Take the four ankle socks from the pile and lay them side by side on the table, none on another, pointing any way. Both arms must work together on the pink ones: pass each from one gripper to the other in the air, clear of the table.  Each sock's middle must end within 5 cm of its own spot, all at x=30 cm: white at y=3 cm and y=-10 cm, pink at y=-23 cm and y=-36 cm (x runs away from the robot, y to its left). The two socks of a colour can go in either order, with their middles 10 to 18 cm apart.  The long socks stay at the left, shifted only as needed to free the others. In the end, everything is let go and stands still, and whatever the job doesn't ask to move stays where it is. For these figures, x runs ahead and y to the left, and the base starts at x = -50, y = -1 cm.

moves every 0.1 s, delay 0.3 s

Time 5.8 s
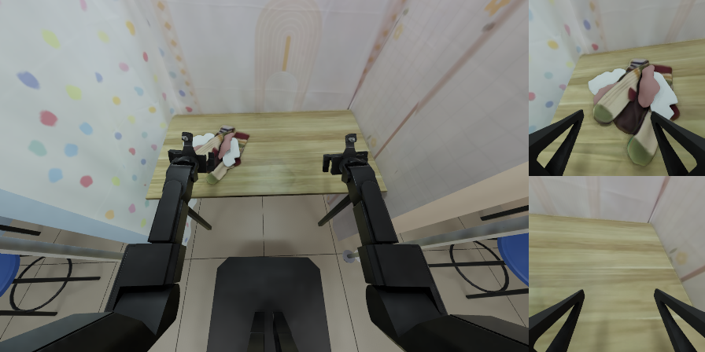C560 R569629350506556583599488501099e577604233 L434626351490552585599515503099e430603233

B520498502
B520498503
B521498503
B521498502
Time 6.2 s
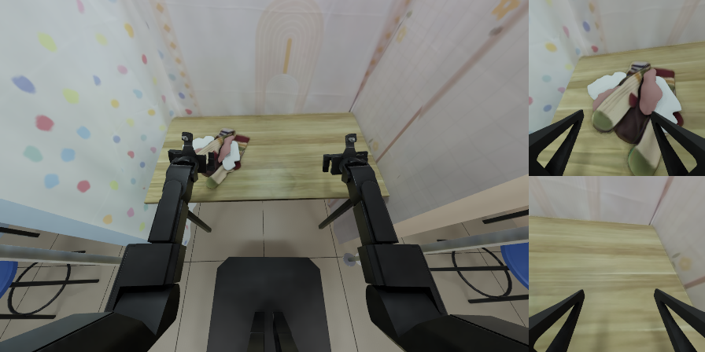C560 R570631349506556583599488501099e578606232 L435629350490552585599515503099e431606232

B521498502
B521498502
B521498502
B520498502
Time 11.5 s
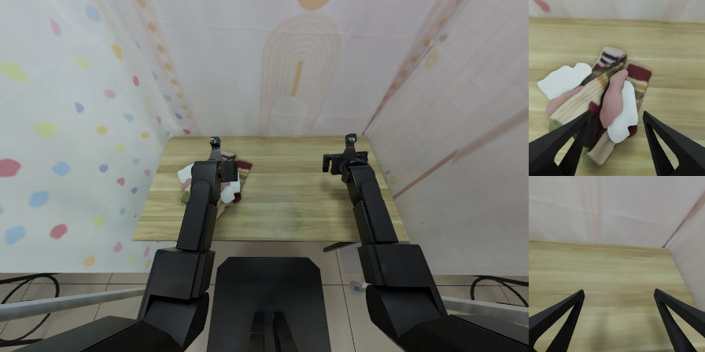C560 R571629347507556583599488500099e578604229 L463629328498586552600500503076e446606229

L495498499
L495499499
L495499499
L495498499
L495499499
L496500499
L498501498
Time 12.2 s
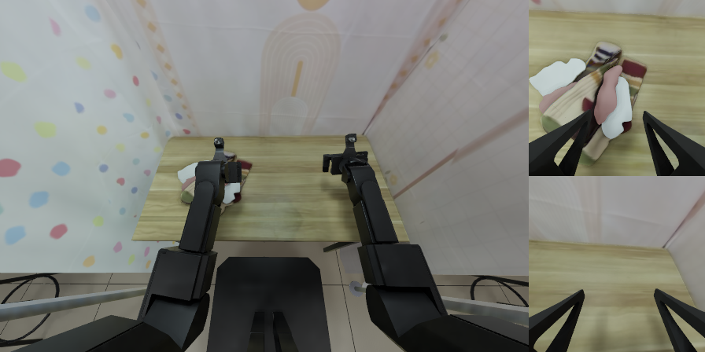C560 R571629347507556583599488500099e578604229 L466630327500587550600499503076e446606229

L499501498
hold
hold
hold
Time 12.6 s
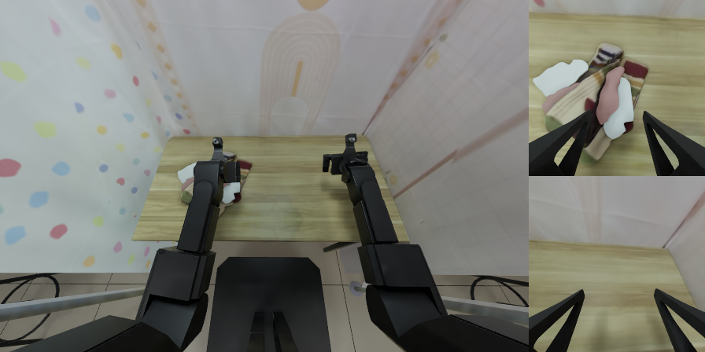C560 R571629347507556583599488500099e578604229 L465629327499586550600500503076e445606229

hold
L500507504499499500480
L501514508498499500480
L502520511496499500470
L503523513495498499482
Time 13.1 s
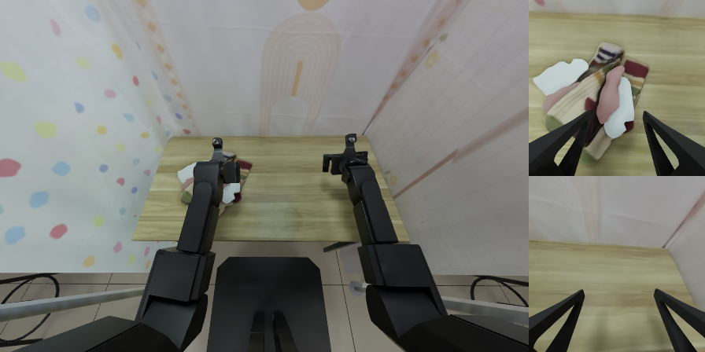C560 R571629347507556583599488500099e578604229 L464629327499586550600500503071e445606229

L504519517497498499480
L504519516497499499491e497497520
L505521512496499498495e497497518
L504521511496501500500
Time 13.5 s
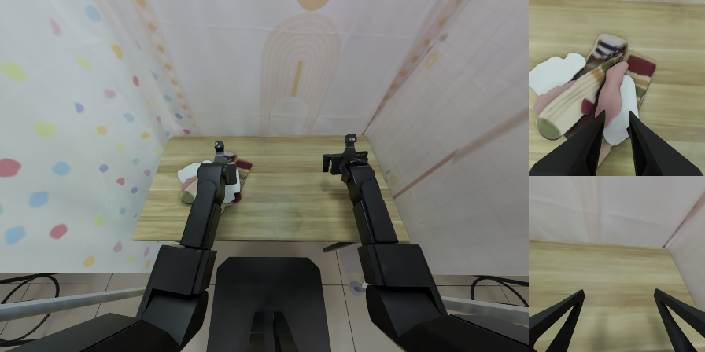C560 R571629347507556583599488500099e578604229 L463637329497588547600501504033e445606231

L498516509
L498512507
L499506506
L499503506
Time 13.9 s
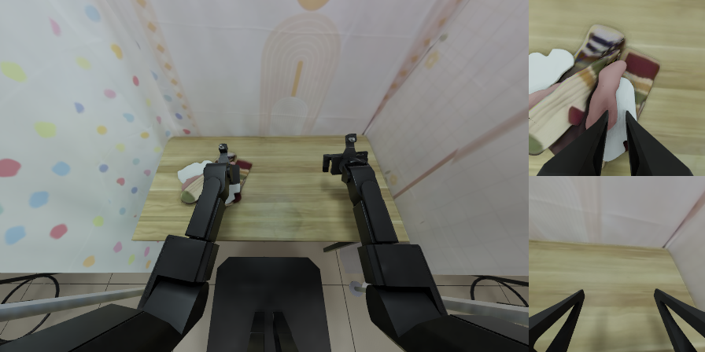C560 R571629347507556583599488500099e578604229 L465644331499590543600499505025e445606235

L499501505499500500475
L499501505499500500475
L499501506500500500487
L499501506500500500488
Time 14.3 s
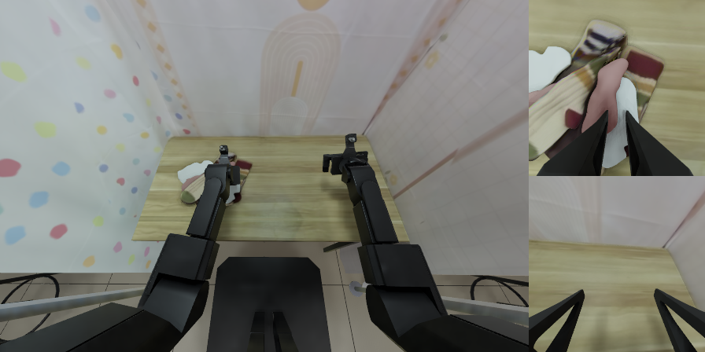C560 R571629347507556583599488500099e578604229 L465646332498590543600499505019e445605236

L499501504500500500488
L499501502
hold
hold
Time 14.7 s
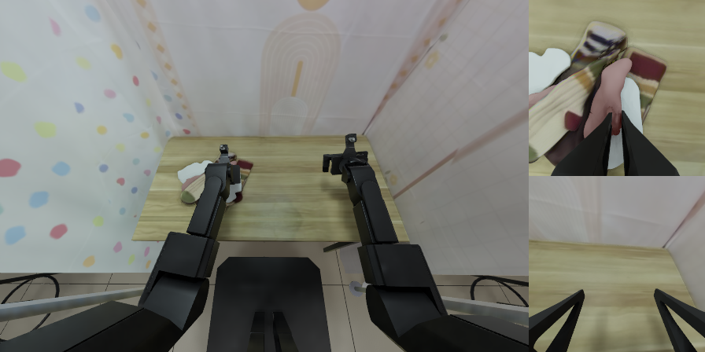C560 R571629347507556583599488500099e578604229 L465646333498590543600499505013e445605237

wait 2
L500495500
L500490500
L500476501502502500490e490498501
L500464501505504500490e487498500
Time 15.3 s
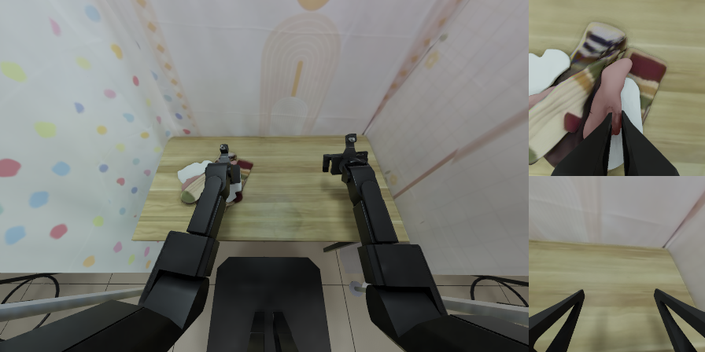C560 R571629347507556583599488500099e578604229 L465646333499591543600499505012e445605237

L501453504508505501490
L506451502507506500490
L508461501506505499490
L507462501507506499490
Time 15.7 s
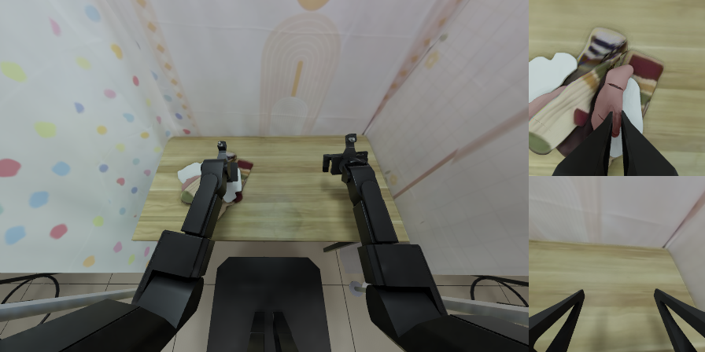C560 R571629347507556583599488500099e578604229 L464640332499591542600500503011e442605238

L510462498507509499490
L511463497508513499490
L512471496506516498490
R489498493500494505500 L510480494505517499490
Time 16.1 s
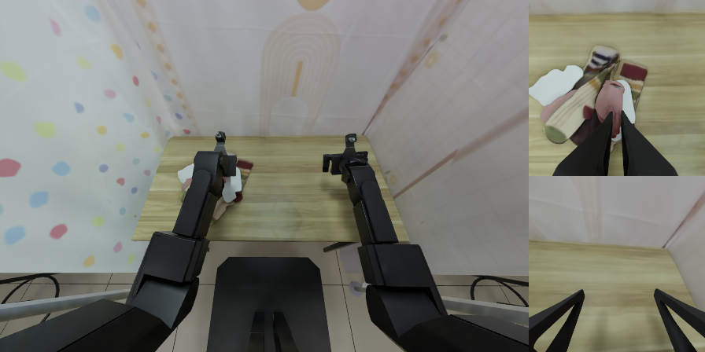C560 R571629347507556583599488500099e578604229 L466628332503589546600499495011e439604238

R477497486501488510500 L509484495505518499490
R476496480502486511500 L511485494505518498490
R479498477501486511500 L511486495505517499490
R479497478501486511500 L514486495505518499490e473488508
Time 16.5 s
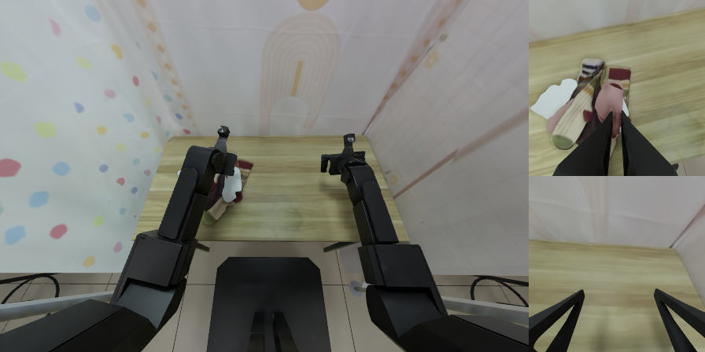C560 R566628346498556583600494507099e578604229 L470621330517586547596496472011e431602238

R479495480502486511500 L515486495505519498490e472486511
R478496480502486511500 L511487494505519500490
R478498479501486511500 L513488493504518499490
R477500479500486511500 L517490492504519498490
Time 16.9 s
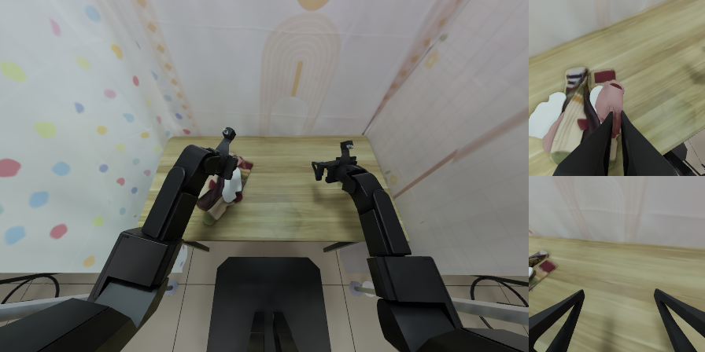C560 R555627338470551581595511528099e582603223 L475619327532584544586494449011e423599239

R476503478500486510500 L514492494504518499490
R475507477499485511495 L512495494503517499490
R475509476498485511495 L512496493502518499490e484485517
R477509478498486510500 L512497493502518500490e485485518
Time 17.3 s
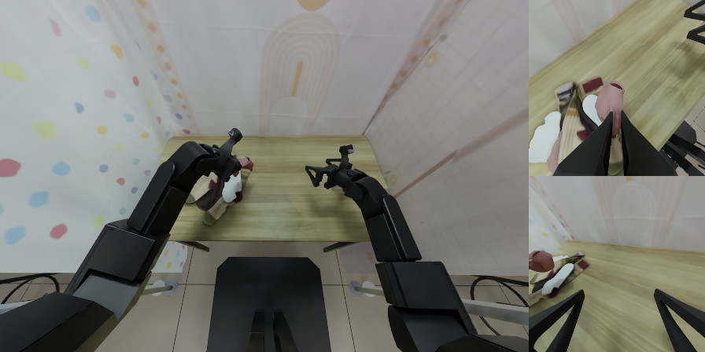C560 R545623332446540574584525548099e586602221 L480615324546581538568495427011e414595243

R476506479498486511500 L510497494503518501490
R476505480498485511500 L514497493502518498490
R476504482499485511500 L514497492502518499490
R479501488500487510500 L509498495502514500490
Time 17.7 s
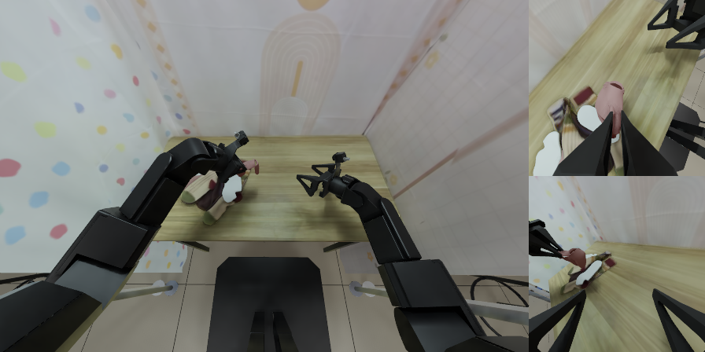C560 R533622323426528561567537565094e589601222 L484613321556579527547497412011e409590249

R482500492500490509500 L508498497502511499490
R486502493500492507500 L507499497501508499490
R492502497499495504500 L505499497500505500490
R493501498499496503500 L503499498
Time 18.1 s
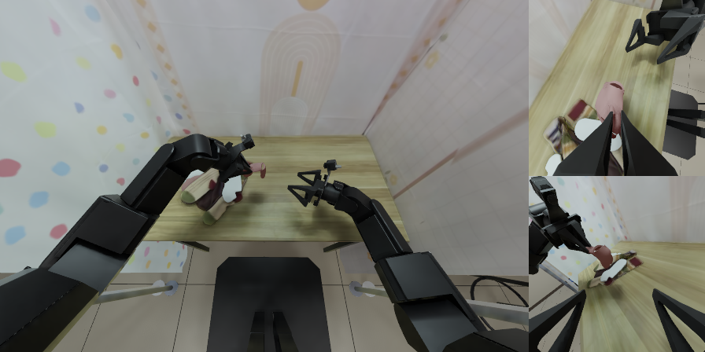C560 R523622315411515544545546576094e590600225 L489612319563576516526499403011e408586255

R492498498500495504500 L503499498
R491499498500496504500 L503499498501502500490
R492499499500497503500 L503499498
R491499498500496503500 L503499499501502500490
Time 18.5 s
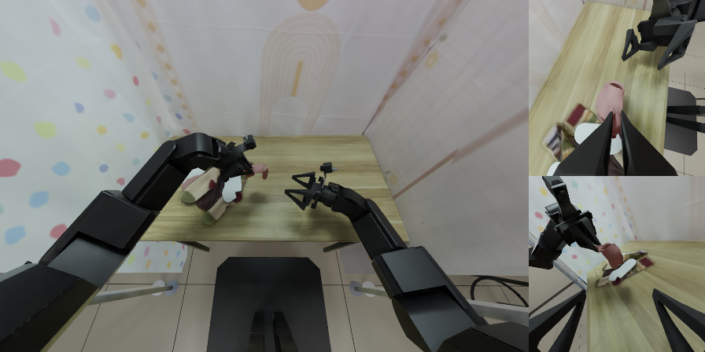C560 R519622312407509536536548580094e590600228 L490612318564576513521499402011e408585257

R490499498500496504500 L502499499
R491498500500497504500 L502499499500502500490
R493499500500497503500 L502499499
R495499501
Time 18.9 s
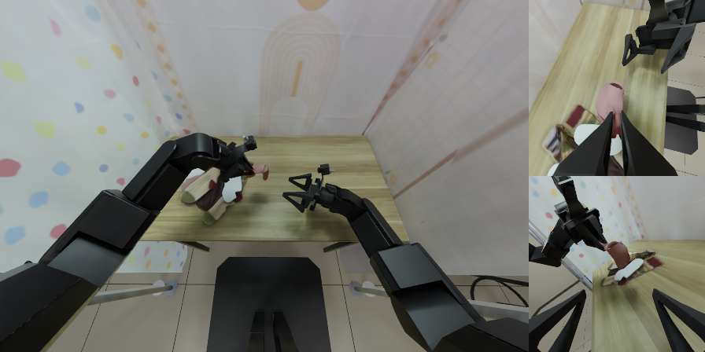C560 R517622310405506531530549582094e590600230 L490612318564576512519499402011e408585257

R497498504
R497498503
R497498503
R497498503
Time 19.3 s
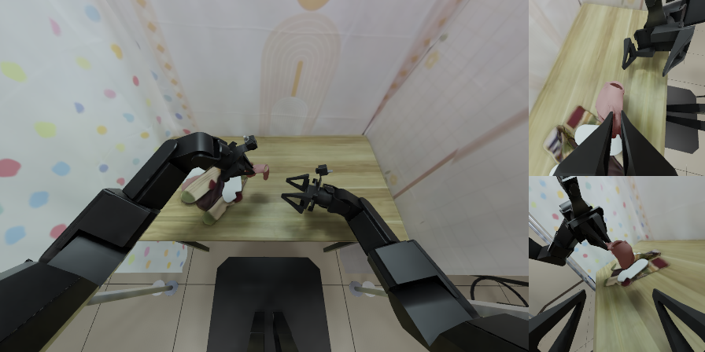C560 R516622309404503528526550583094e589600232 L491611318564576512518500402011e408585258

R498498502
R499499501
hold
hold
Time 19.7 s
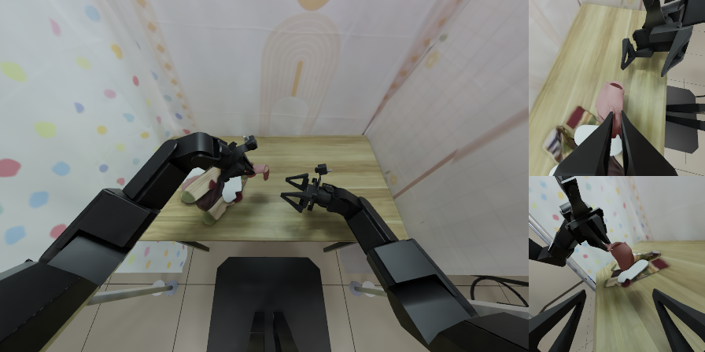C560 R515622310404503528526550583094e589600232 L491611318564576511518499402011e408585258

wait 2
R494496506506501500495
R488494510513501499495
R484491515516501499495
R488489518516502499500
R490490518515502498500
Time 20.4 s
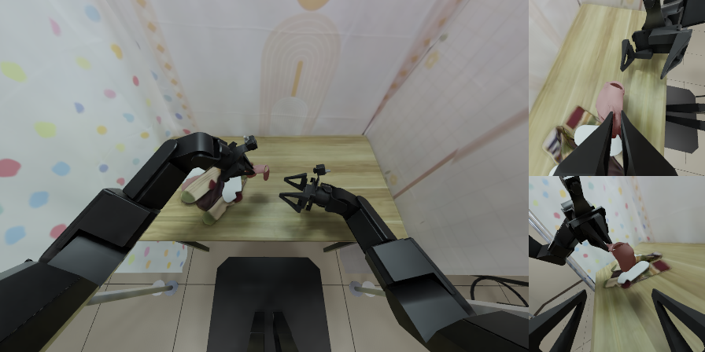C560 R513622310404501528525545586091e587600233 L491611318564576511518499402011e408585258

R489491515515501498500
R487491512514501498495
R488491510512501498495
R487492505510499499495
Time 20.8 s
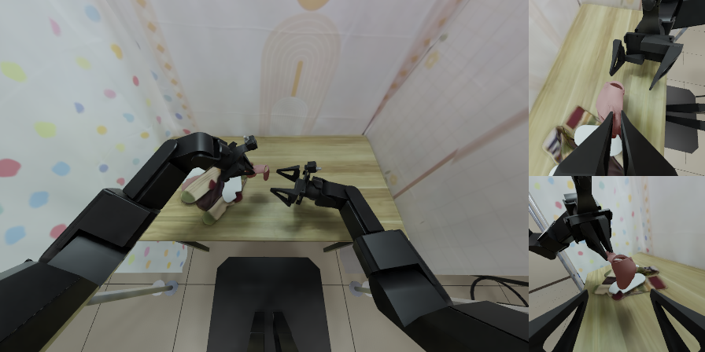C560 R507620316404497529527525593088e581602238 L491611318564576511518499402011e408585258

R489494503506499499490
R491496504503499499495
R492497503501500499490
R492499502501500498490
